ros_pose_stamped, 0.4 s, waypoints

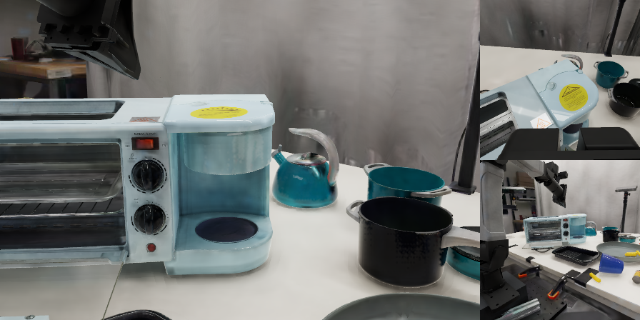R 500 132 272, 89 19 -42, 20 -98 -2, 0. Camera 194 -268 329, 73 61 -29, 64 -77 0
pose: {position: {x: 0.5003, y: 0.1316, z: 0.2724}, orientation: {x: -0.839, y: -0.082, z: -0.534, w: 0.062}}
gripper: {position: 0.0000}

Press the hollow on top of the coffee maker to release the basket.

pose: {position: {x: 0.5288, y: 0.1496, z: 0.2590}, orientation: {x: -0.833, y: -0.107, z: -0.539, w: 0.070}}
